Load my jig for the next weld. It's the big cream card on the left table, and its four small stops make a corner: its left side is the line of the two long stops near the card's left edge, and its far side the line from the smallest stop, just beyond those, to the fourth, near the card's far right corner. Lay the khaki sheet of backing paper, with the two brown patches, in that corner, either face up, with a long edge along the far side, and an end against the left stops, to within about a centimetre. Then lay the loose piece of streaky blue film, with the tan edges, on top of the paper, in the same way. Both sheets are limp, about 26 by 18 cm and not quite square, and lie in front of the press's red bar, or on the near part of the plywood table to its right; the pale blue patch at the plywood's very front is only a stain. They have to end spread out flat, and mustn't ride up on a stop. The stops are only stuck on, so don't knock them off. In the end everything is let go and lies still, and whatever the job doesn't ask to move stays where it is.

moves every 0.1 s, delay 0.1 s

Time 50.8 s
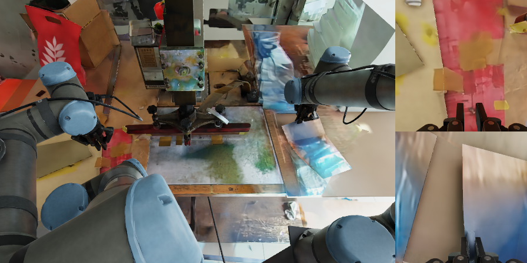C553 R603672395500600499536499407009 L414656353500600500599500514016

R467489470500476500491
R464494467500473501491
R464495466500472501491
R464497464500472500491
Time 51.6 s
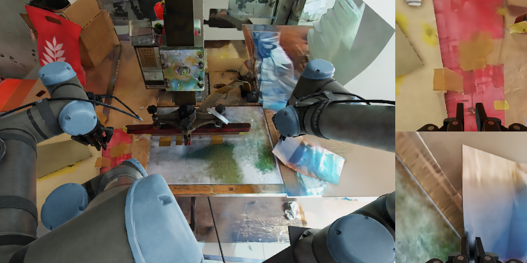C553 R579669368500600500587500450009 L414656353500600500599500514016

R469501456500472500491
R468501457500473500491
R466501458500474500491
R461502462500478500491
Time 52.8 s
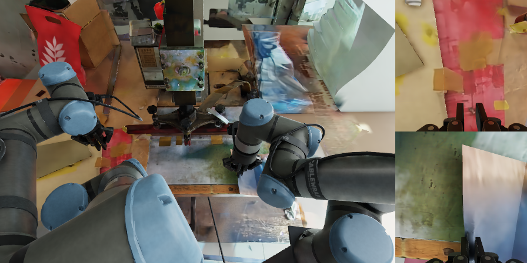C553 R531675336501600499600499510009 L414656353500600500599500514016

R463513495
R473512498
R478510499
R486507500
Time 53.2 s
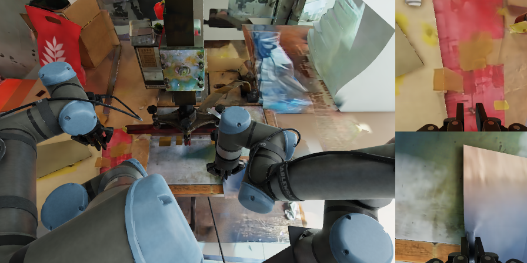C553 R520679335500600499599500510009 L414656353500600500599500514016

R490504500
R495501500
R497500500
R498499500
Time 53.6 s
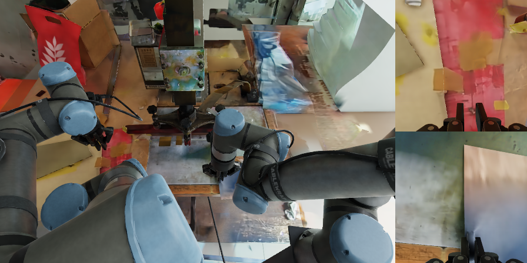C553 R518681335501600499599500510009 L414656353500600500599500514016

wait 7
L504499498
L508499497
R500500500500499500514 L518499493500501500508
L525499490500501500508
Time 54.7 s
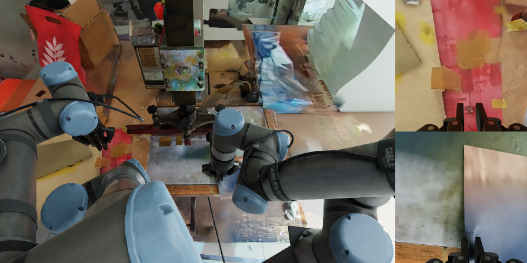C553 R518680335500600499599500510009 L416656353500600500599500513017

R500499500500499500507 L539499484500502500513
R500498500 L546498481500501500506
R500491500500500500495 L556499478500502500511
R501485500 L559499477500501500506
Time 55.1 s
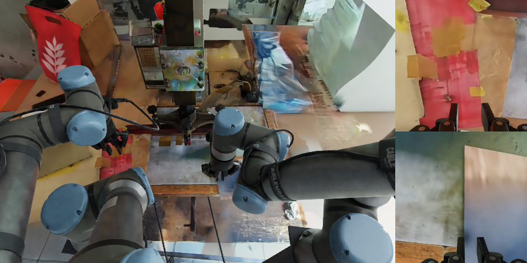C553 R518680335500600499599500511016 L432655346500600500599500511030

R507475502 L562499476500501500509
R514470503 L561499476
R526463506 L561499477
R534459508 L562499477
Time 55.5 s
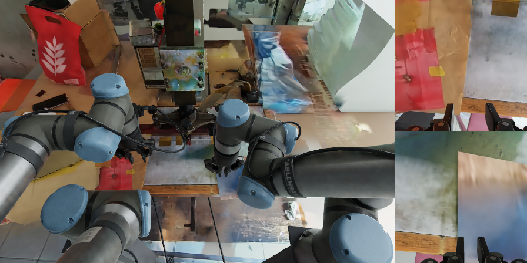C553 R522669336500600499599500511018 L454655338500600500599501511039

R548458511500501500500 L563500480
R556459513 L563500482
R564462514500503500500 L563502487
R566464514 L563502490
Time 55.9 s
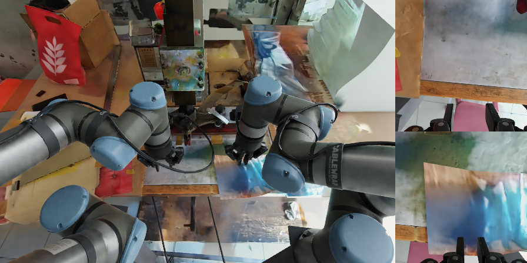C553 R541654340500600499600500509018 L477655331500600500599501510039

R569467514500504500500 L562505496
R570468514500504500500 L560506500
R570469514500506500500 L555509504
R571471513501506500500 L552510507
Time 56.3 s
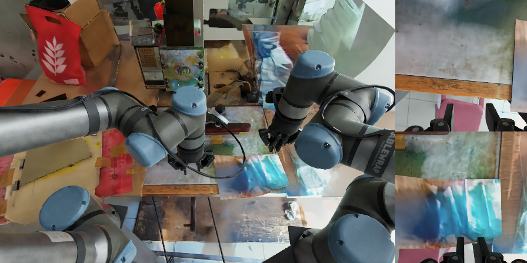C553 R567642345500600499600500504018 L499657330499600500599501511039

R572472513501507500500 L546511508
R572472513500507500500 L541511509
R567473513500507500500 L532510508
R563476512500506500500 L526508507
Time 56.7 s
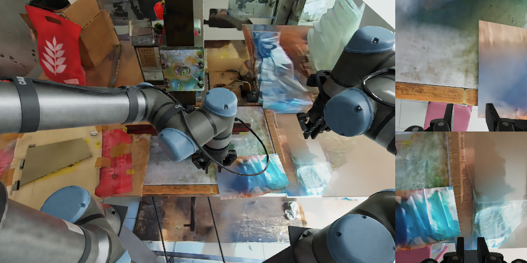C553 R592632350500600500600500495018 L514661333499600500599501511039

R551481509500505500500 L517505505
R543484508500504500500 L511503503
R527490505 L505502501
R519493503 L503501501
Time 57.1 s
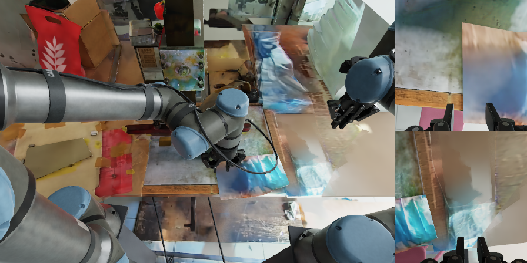C553 R609625353500600500599500489018 L519663335499600500599501511039

R508498501 L501500500
R504499501
hold
hold
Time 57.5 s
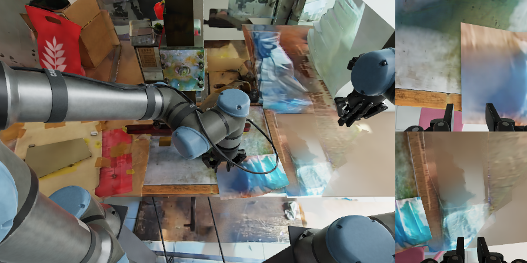C553 R610625353500600500599500489018 L519663335500600500599500511039

hold
L500502500
L499506500
L499515500
L497522500
L497529500500501500494
L496532500500501500494
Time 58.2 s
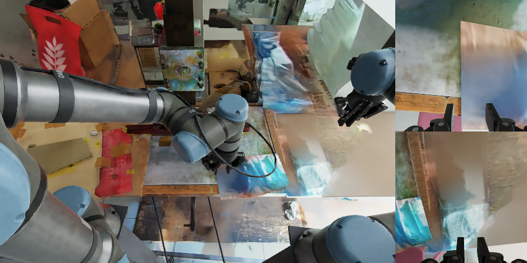C553 R610625353500600500599500489018 L519669335500600500599500510039

L497531500500500500493
L497528501
L498521500
L498517500
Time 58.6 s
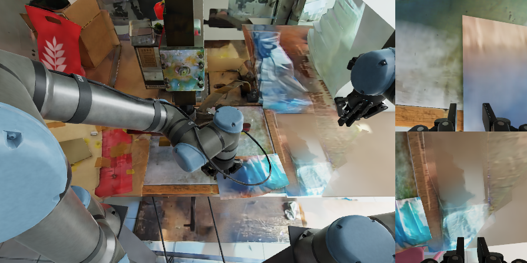C553 R610625353500600500599500489018 L518679335500600500599500510032

L498511500
L498509500
L499506500
L499505500
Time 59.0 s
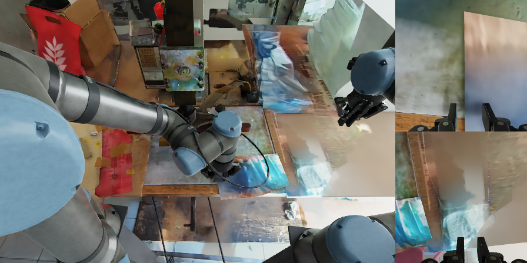C553 R610625353500600500599500489018 L518682335500600500599500510032

L499503500500500500469
L499502500500500500469
L499501500500500500470
L499501500499500501485
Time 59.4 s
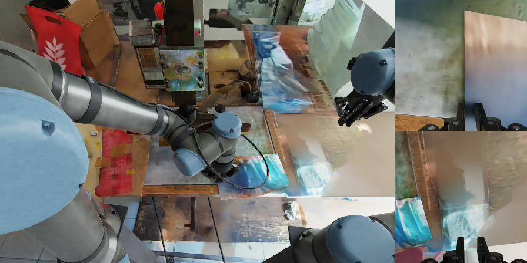C553 R610625353500600500599500489018 L518683335500600500599500510009

L499501500499500501492
L500500500500500500492
L500500500500500500492
hold
